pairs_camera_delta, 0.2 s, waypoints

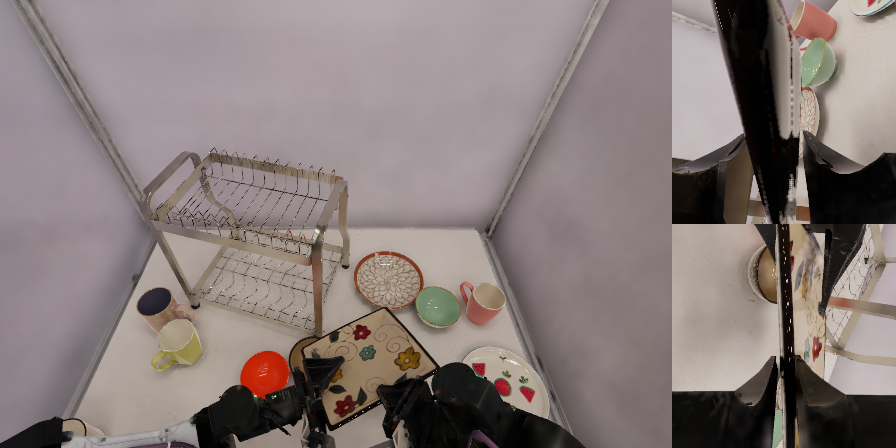R 80 292 570, -74 20 64, -35 -93 -11, 9. L 9 287 646, 96 -19 22, 11 93 35, 31. Camera 877, 0 -69 -72

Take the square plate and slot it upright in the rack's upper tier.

R: position x=+0 y=-1 z=+0 rotation rx=+0.1 ry=+0.0 rz=+0.1 grip=-9 | L: position x=+4 y=-2 z=-4 rotation rx=+0.1 ry=+0.6 rz=+0.1 grip=-11
